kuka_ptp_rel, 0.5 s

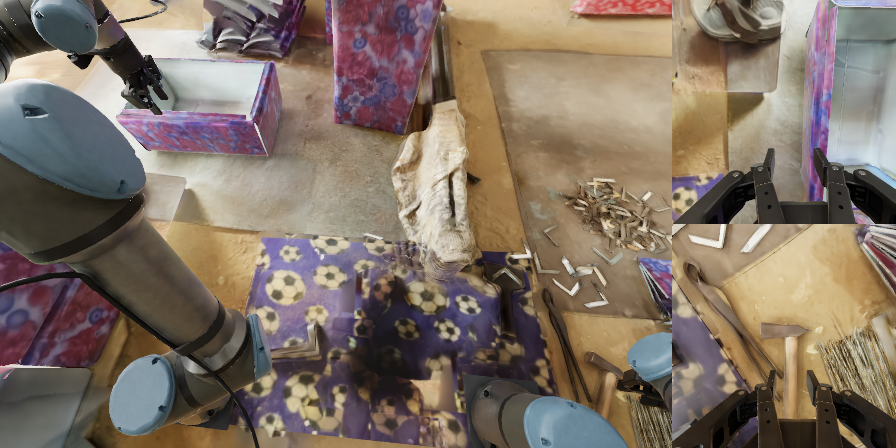R joints -135 -70 -152 -49 91 -15, 78 -609 92, 0 0 -100, -50 -86 0, 41. L joints -60 -113 -74 -81 88 -62, 652 557 310, 7 1 -100, 100 3 7, 50. Camera 77 7 802, 45 8 -89, 9 -99 -4

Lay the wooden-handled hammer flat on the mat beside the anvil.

R: PTP_REL {A1 -0.19, A2 -9.61, A3 -3.33, A4 12.74, A5 -0.08, A6 -0.19}
R: GRIP(36.7)
L: GRIP(50.2)
